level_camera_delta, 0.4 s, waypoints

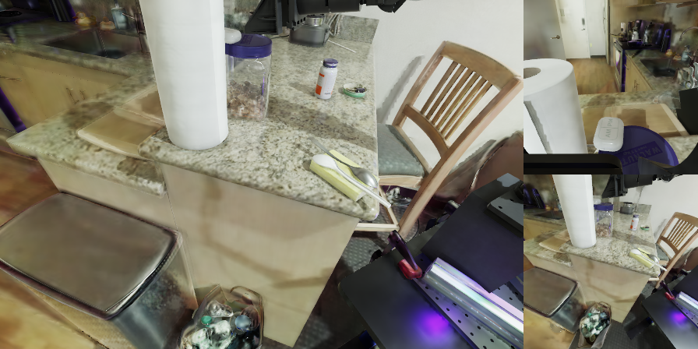R -1 118 573, -90 17 39, 40 1 92, 63. Camera 328, 4 67 74, 100 -6 0

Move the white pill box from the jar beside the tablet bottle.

R506508504501499498501
